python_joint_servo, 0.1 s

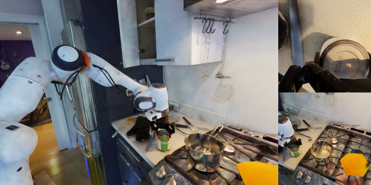R joints 24 42 -45 -105 57 137 111, 658 -185 88, 23 7 -97, 26 -96 -1, 76. Camera -2 -562 555, 75 62 -24, 62 -78 -7
arm.servo_j([0.411, 0.739, -0.790, -1.830, 0.993, 2.397, 1.931])
arm.gripper.move(0.076)

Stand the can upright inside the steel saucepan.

arm.servo_j([0.418, 0.733, -0.794, -1.835, 0.990, 2.399, 1.931])
arm.gripper.move(0.036)
